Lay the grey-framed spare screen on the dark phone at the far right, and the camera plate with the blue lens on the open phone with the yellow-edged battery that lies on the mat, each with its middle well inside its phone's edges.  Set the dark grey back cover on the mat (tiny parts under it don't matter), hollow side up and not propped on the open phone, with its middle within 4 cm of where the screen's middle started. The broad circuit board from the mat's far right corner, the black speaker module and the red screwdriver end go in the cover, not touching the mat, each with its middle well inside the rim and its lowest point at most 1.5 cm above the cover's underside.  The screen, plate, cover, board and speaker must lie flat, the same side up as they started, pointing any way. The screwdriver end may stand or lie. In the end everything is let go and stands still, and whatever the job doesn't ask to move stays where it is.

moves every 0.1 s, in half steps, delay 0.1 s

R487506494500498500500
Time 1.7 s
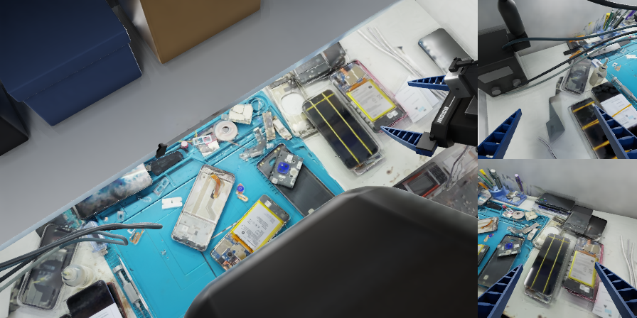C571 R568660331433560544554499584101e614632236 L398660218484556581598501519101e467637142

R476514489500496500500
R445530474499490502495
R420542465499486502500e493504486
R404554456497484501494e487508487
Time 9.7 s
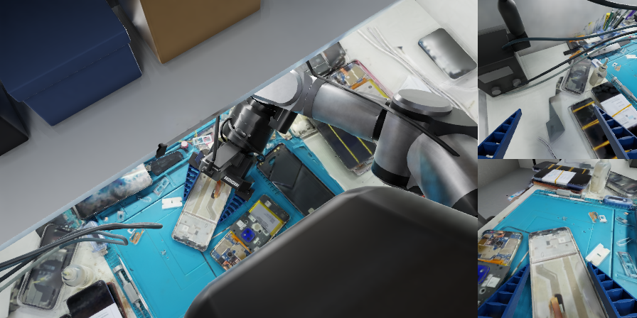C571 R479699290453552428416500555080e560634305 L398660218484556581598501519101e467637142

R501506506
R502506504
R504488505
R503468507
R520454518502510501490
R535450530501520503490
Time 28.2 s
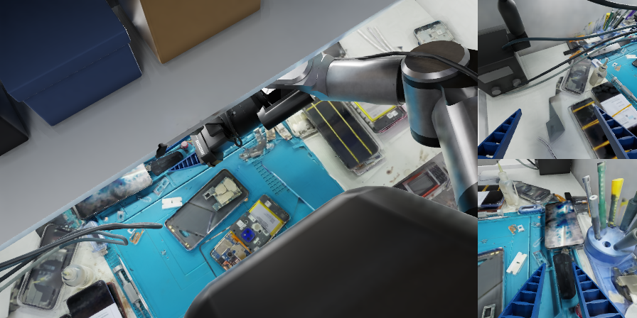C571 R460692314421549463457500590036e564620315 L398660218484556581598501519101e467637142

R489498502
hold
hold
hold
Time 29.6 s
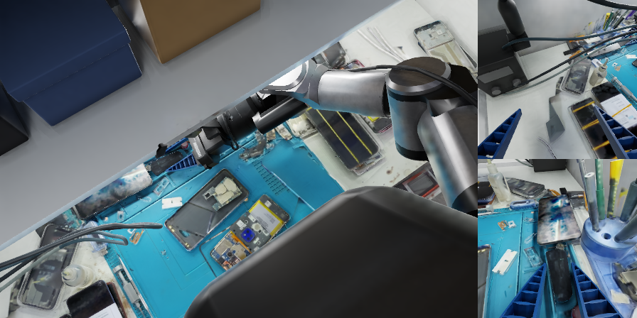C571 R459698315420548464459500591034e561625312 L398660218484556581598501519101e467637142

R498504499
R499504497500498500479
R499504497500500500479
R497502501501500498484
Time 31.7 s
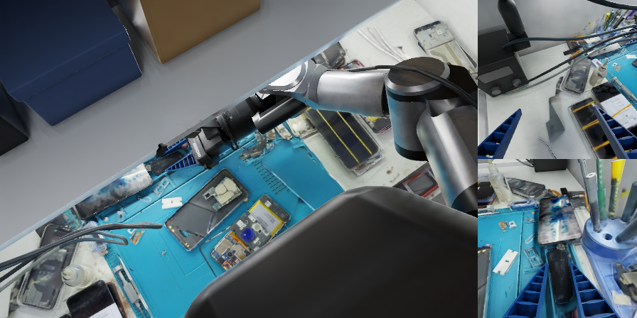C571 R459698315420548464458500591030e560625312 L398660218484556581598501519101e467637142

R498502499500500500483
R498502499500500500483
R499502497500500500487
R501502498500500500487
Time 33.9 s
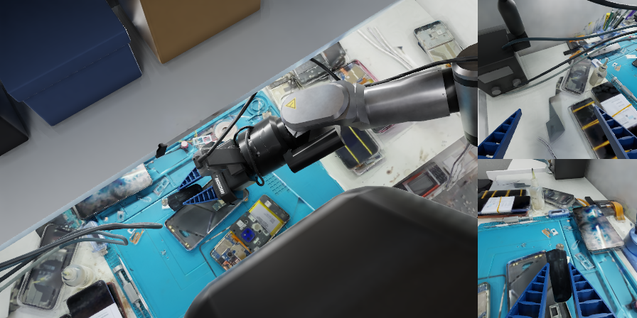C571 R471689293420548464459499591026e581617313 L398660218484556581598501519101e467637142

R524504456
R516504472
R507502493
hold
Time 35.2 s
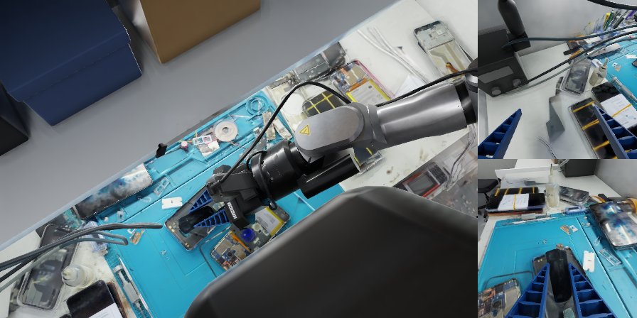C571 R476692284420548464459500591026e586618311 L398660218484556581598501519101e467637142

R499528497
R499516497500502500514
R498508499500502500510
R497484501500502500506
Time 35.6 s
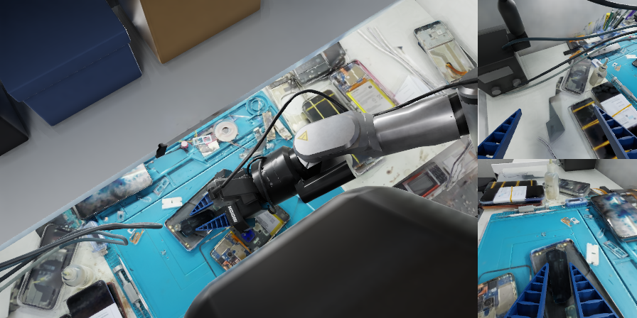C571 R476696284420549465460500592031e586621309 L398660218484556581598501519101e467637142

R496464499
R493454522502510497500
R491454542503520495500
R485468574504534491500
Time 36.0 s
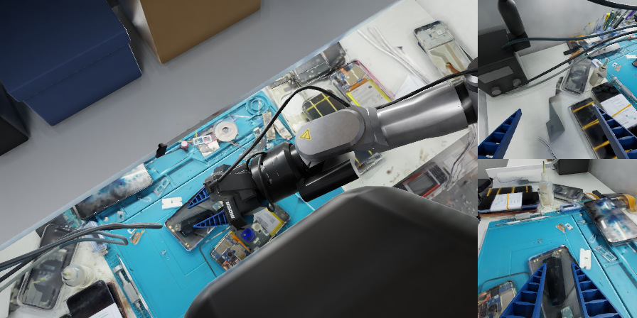C571 R475690287419550470466500594035e585616312 L398660218484556581598501519101e467637142

R481484595503546485500
R479494606504550483500
R477496604504548483500
R477502597501546484500
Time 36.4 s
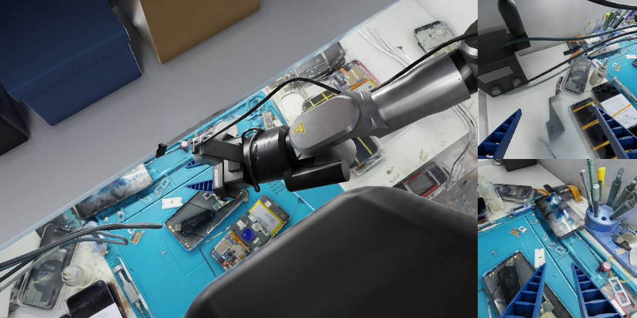C571 R472688307420559500500500600035e579605318 L398660218484556581598501519101e467637142

R475504593500546486500
R481504569499532490495
R484502542499520494495
R491502521499510497500
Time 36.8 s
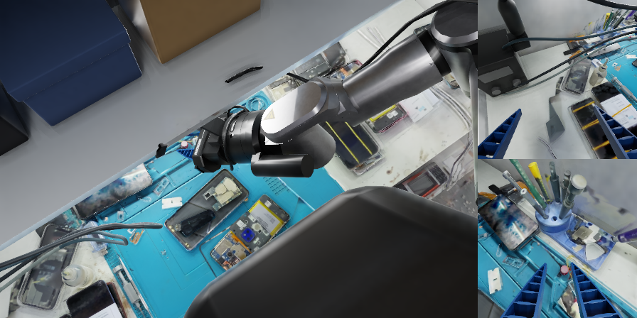C571 R469689324428566520527500596032e569600321 L398660218484556581598501519101e467637142

R495500504
hold
hold
R500522500
R500542500
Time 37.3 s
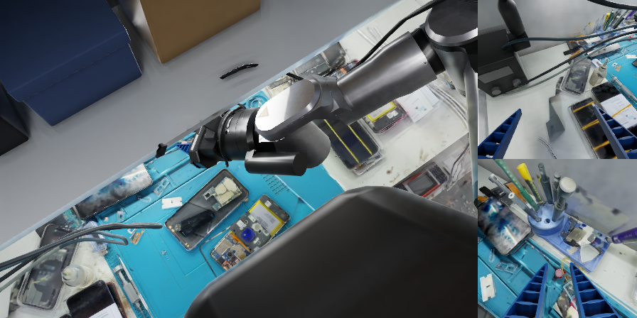C571 R468689326429567523530499595031e568601321 L398660218484556581598501519101e467637142

R502544497
R501536496
R499520497499500502476
R499508497499500502476
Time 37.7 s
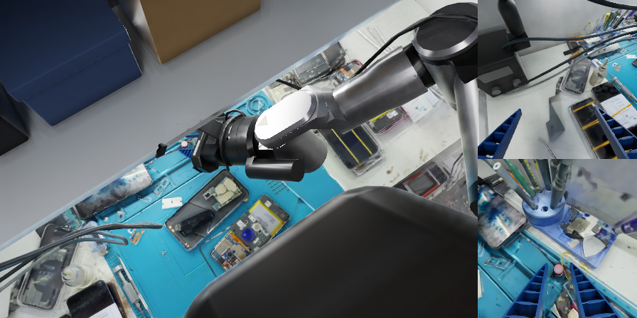C571 R468696325429567523530499596025e567606320 L398660218484556581598501519101e467637142

R498502499500500500488
R498500499498500499494
R498484499498500499494
R498468499500500500494
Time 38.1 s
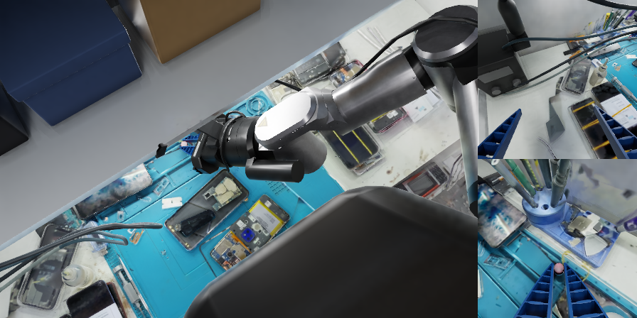C571 R468697325429567522530500595014e567606320 L398660218484556581598501519101e467637142

R505454482e517478504
R512450463e522480503
R523468422
R531486394
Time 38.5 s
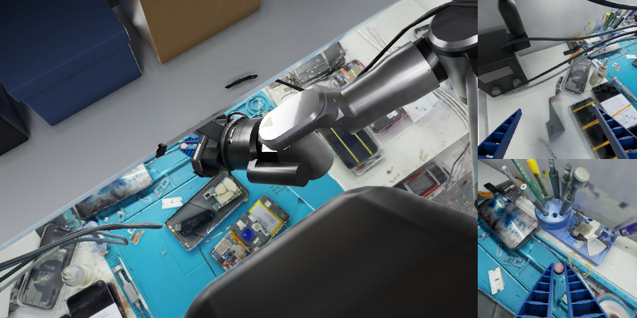C571 R470689320429567523530499595014e570604320 L398660218484556581598501519101e467637142

R536504375
R534510379
R526514409
R519512438e509542482
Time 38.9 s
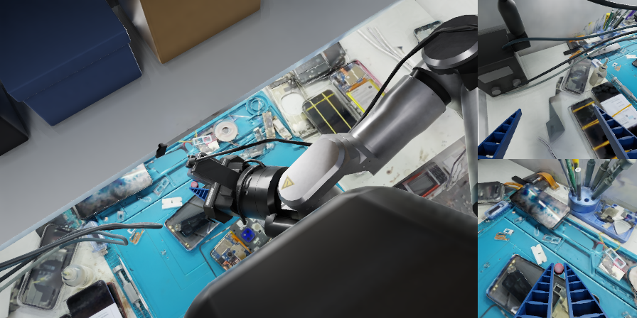C571 R476688299429567523530499595014e571610318 L398660218484556581598501519101e467637142

R510506473e510526488
R503502488
hold
hold
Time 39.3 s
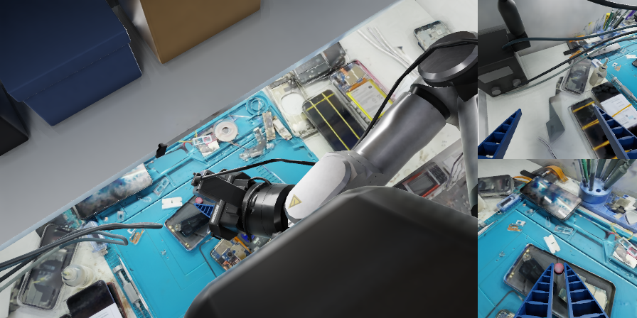C571 R478689293429567522530500595014e572615316 L398660218484556581598501519101e467637142

hold
R501516498
R501532498
R506538499
R506532499
R504520498500500500514
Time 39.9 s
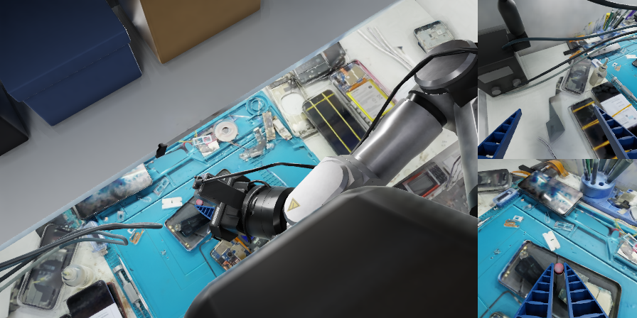C571 R478694293429567522530500595014e573618315 L398660218484556581598501519101e467637142

R501510498500500500510
R501488498498500499506
R503470499
R522450507502498501506e535466509
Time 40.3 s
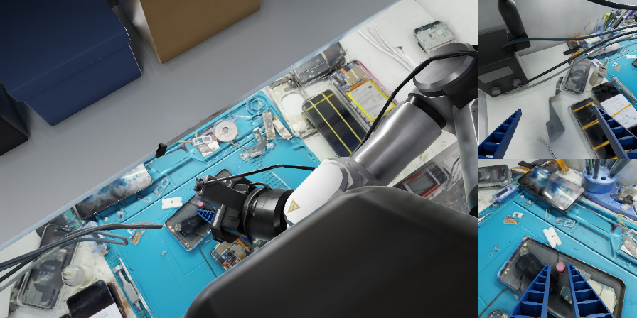C571 R478694293429567522530500596023e574617315 L398660218484556581598501519101e467637142

R543444514502496501506e561450506
R584458524500494500518
R613470531500490500515
R629488537499490497522
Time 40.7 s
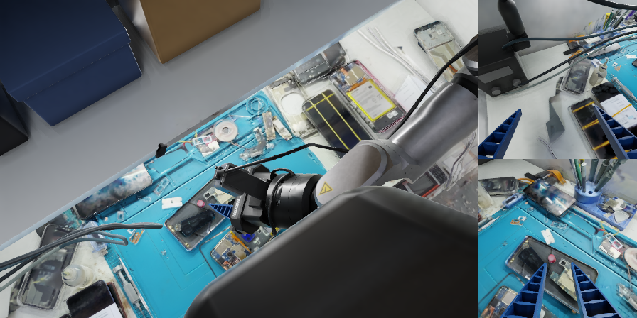C571 R489684296427566519524500597037e586606315 L398660218484556581598501519101e467637142

R626496535501492496515
R595502527501494496513
R563504517499498497506
R529502510
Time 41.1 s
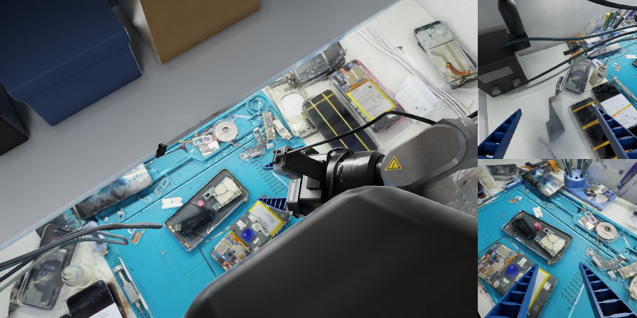C571 R509683301426566514518500598058e605590308 L398660218484556581598501519101e467637142

R514504504
hold
hold
hold
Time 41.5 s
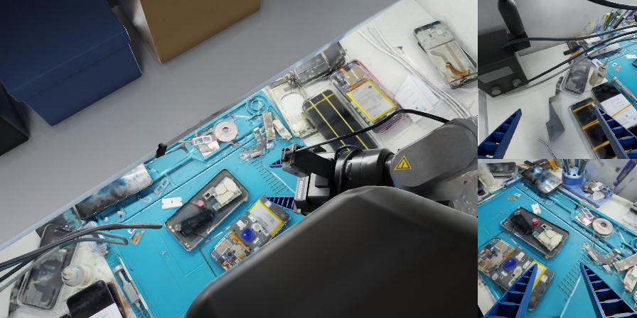C571 R512683301427566514518500598060e607588306 L398660218484556581598501519101e467637142

hold
hold
hold
hold
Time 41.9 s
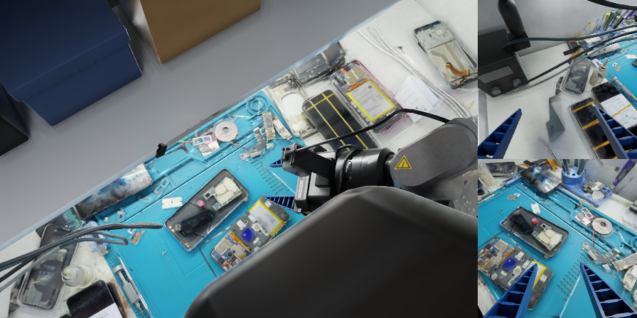C571 R512683302427567514518500598060e607588306 L398660218484556581598501519101e467637142

hold
hold
hold
hold
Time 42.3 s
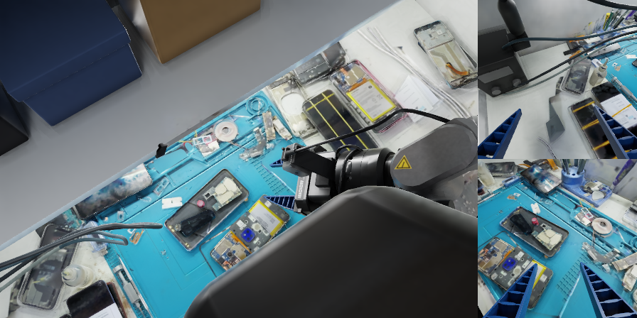C571 R512683302427567514518500598060e607588306 L398660218484556581598501519101e467637142

hold
hold
hold
hold
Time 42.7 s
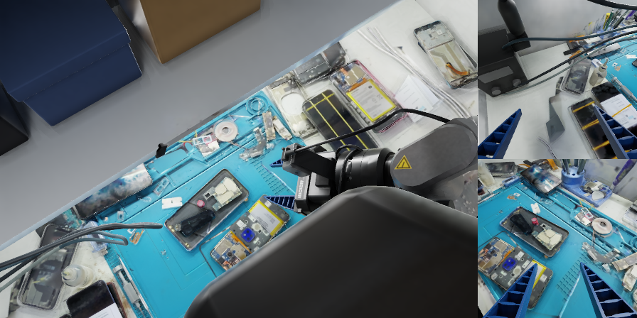C571 R512683302427567514518500598060e607588306 L398660218484556581598501519101e467637142

done
